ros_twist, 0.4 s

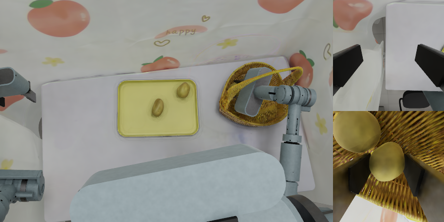R 403 -304 42, 36 12 -93, -82 51 -25, 50. L 458 412 212, -2 1 -100, -4 -100 -1, 88. Camera 146 7 1058, 22 -4 -98, -19 -98 0

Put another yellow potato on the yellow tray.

right_twist: {linear: {x: -0.135, y: 0.005, z: 0.138}, angular: {x: 0.06, y: -0.03, z: 0.18}}
right_gripper: {position: 0.044}
left_twist: {linear: {x: 0.000, y: 0.000, z: 0.000}, angular: {x: 0.00, y: 0.00, z: 0.00}}
left_gripper: {position: 0.088}
